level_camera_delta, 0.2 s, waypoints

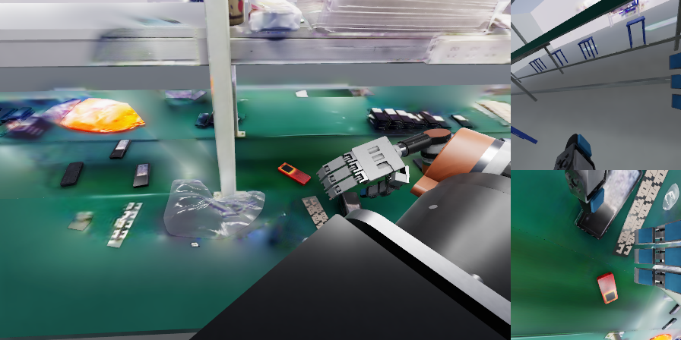R 305 571 517, -8 93 36, 98 14 -15, 68, tips -99 -55 142, -117 -137 144, -90 -155 141, -64 -172 138. L -518 808 -193, -79 38 48, 54 8 84, 144, tips -104 36 147, -157 205 127, -127 221 127, -95 235 127. Base. Head -40 43. Camera 662, 0 68 73, 100 0 0

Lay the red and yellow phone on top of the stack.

R486500520500527500504t500500500i500500500m500500500r500500500 L500500500500500500501t500500500i500500500m500501500r500500500 B500500500 E500500
